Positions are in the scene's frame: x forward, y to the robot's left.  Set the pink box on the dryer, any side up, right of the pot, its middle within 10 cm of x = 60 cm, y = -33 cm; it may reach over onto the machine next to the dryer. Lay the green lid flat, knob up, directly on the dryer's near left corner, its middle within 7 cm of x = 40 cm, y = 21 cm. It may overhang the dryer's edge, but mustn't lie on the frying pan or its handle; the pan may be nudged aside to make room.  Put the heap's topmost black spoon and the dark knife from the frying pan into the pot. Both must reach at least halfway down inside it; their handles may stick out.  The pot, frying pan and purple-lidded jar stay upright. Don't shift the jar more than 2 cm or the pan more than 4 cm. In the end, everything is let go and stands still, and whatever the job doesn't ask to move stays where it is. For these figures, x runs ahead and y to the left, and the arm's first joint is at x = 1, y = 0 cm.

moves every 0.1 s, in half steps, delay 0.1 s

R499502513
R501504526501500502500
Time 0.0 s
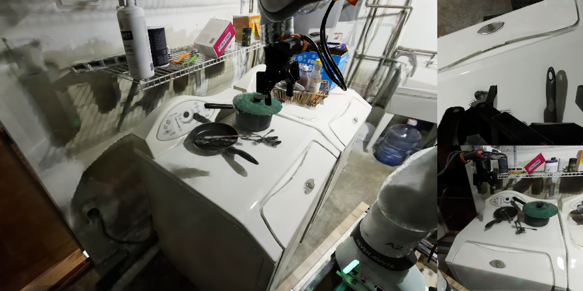C536 R549571400520597487416510446084e611498318

R502510563502498505500
R502512598505498506500
R505516635506496508500
R506520661506494508500
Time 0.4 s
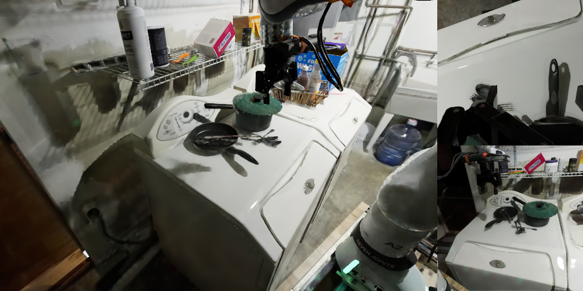C536 R549573409516598489416508446084e609498323

R504522677506494508500
R503524685506494508500
R501524685506492508500
R501522685506492508500
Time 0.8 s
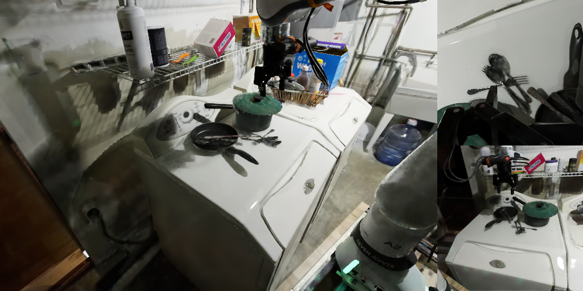C536 R550577433511599492417505444084e603499335

R499522684506492508500
R496520683506494508500
R493522682507494510500
R490522684506494513500
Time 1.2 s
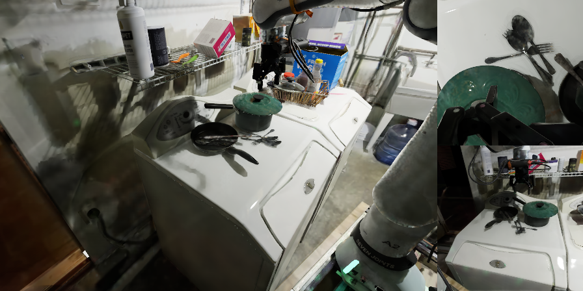C536 R552581458508600497418504442084e596503352

R489520671504494514500
R490518660504494514500
R488514626502494510500
R489508594501496508500
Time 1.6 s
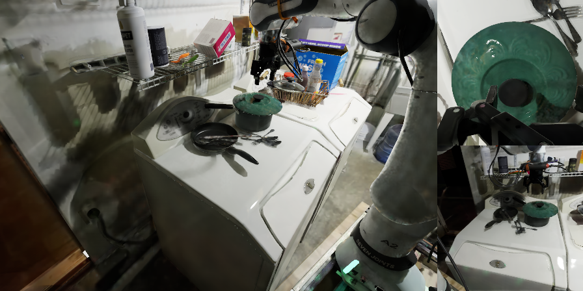C536 R552584478503600499419502441084e592510365

R488502558501496506500
R490494531
R492492512
R495490504
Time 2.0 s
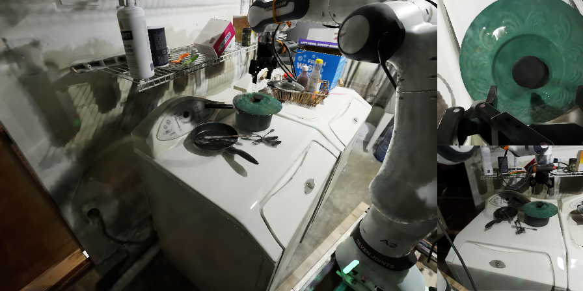C536 R551586487501600502420502440084e590516373

R497492499
R497494499
hold
hold
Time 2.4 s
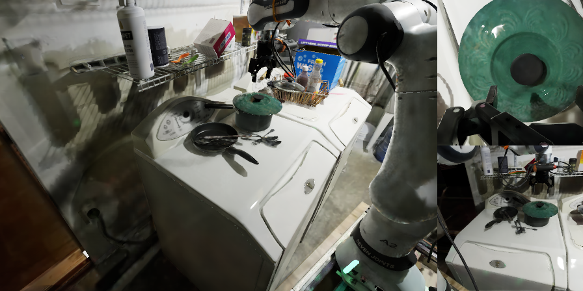C536 R550585487500600501421501439084e590516373

hold
hold
hold
hold
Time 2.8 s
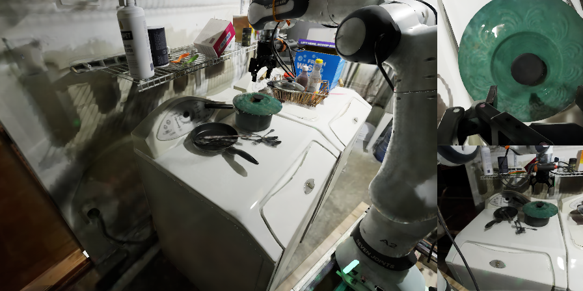C536 R551585488500600500421500439084e590517374

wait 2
R501506497
R500514500
R500532500
R499550503
R499568503
R498578505
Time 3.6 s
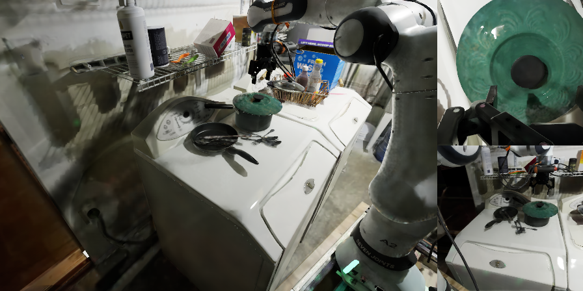C536 R551588488500600499421499439084e589518375

R499578503
R498574501
R499564498
R499554498
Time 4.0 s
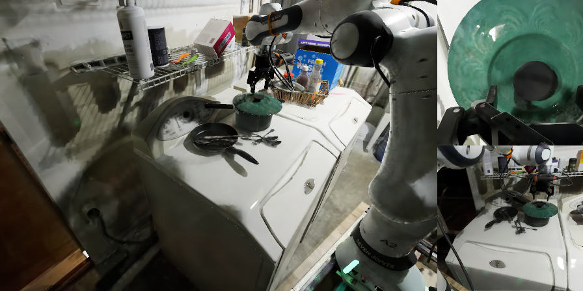C536 R551601488501600498420499439084e589519377

R497540497
R497530497
R497518497
R497512497
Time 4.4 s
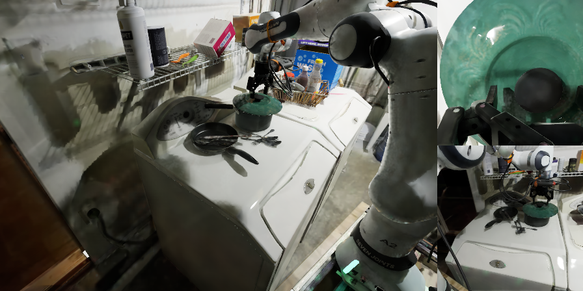C536 R551605488501600498420499439084e588520377

R497508497504500500460
R497506499503500501460
R497506499504500500460
R497506499504500500460
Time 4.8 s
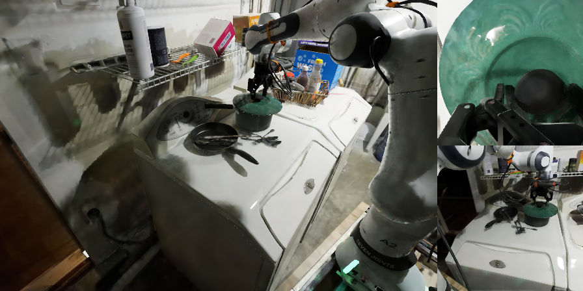C536 R551606488501600498420499439061e588520377

R497504497503500501460
R498504496503500501460
R498504496503500501460
R498504496503500501460
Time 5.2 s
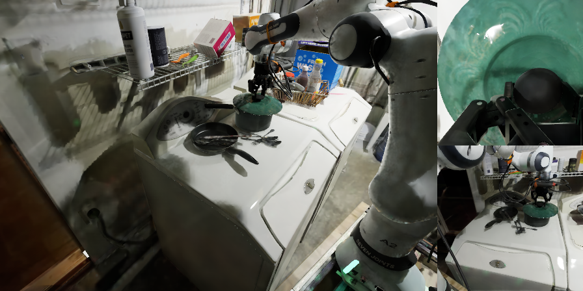C536 R551606489500600499420500439053e589520377

R498504496
R498504496
R500504496
R500504496
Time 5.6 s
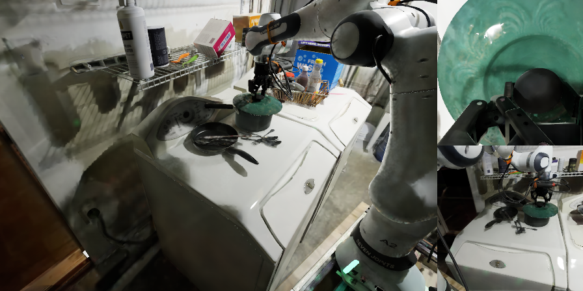C536 R550606489500600500420500439053e589519376

R500504496
R501504497
R501504497
R501502497
R501504497
R501504497
R501504497
R501504497
R501496497
R501488497
R501468497
R501446497
R500416496
R500384496
